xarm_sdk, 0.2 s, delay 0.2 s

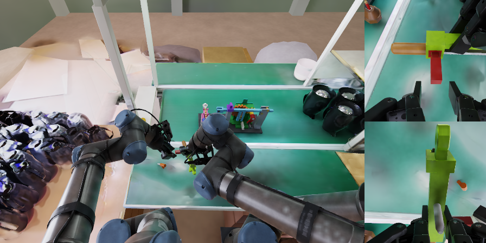R 341 -14 178, 17 27 -95, -27 94 22, 19. L 354 63 174, 8 -52 -85, -96 -27 8, 37. Camera -85 -1 914, 65 2 -76, 3 -100 -1
right.set_servo_cartesian([341.0, -13.9, 178.1, 167.0, 13.2, -167.2])
right.set_gripper_position(183)
left.set_servo_cartesian([353.7, 63.4, 173.5, 174.6, -31.3, -71.2])
left.set_gripper_position(358)

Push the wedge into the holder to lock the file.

right.set_servo_cartesian([340.9, -14.1, 178.0, 166.9, 13.2, -167.2])
right.set_gripper_position(0)
left.set_servo_cartesian([349.6, 83.4, 193.8, 174.7, -31.2, -71.2])
left.set_gripper_position(355)
